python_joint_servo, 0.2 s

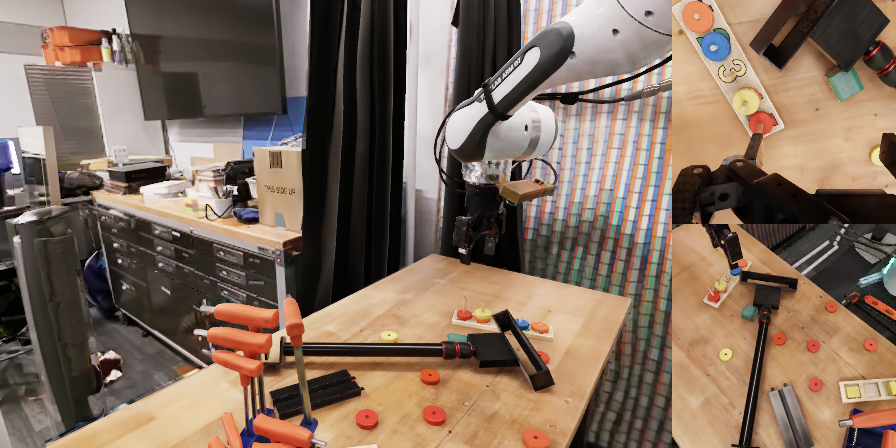R joints -14 7 -18 -118 4 127 -28, 492 -302 188, 2 -1 -100, 11 99 -1, 79. Camera 153 463 475, 68 -69 -25, -72 -70 -2
arm.servo_j([-0.252, 0.121, -0.310, -2.062, 0.067, 2.211, -0.486])
arm.gripper.move(0.079)

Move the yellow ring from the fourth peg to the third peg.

arm.servo_j([-0.296, 0.240, -0.322, -1.946, 0.116, 2.197, -0.548])
